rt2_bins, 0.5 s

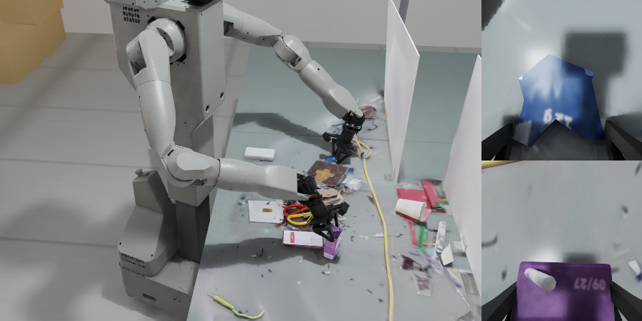R 713 -202 93, 58 1 -81, 1 -100 0, 60. L 557 400 13, -25 -17 -95, -52 86 -2, 71. Base. Head 0 57. Camera 983 -1531 1310, -36 74 -56, 90 43 0

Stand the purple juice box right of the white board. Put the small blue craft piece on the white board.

0 126 127 152 128 130 126 124 124 123 151 127 131 127 83 128 128 128 128 128
